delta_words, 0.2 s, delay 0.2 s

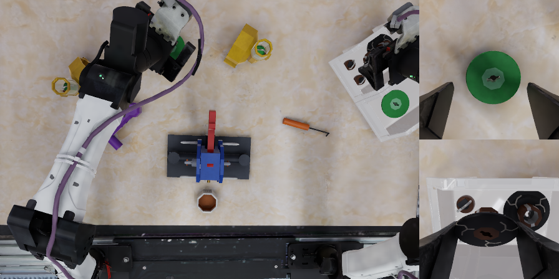R 405 719 103, -35 82 45, 81 2 58, 70. L -83 727 136, 41 77 49, 77 0 -64, 89. Camera 783, 3 99 -11, 100 -3 0

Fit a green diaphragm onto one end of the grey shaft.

R right 4 down 11 away 1 tipaway 0 close 41 L right 7 down 29 away 5 tipnear 1 open 1
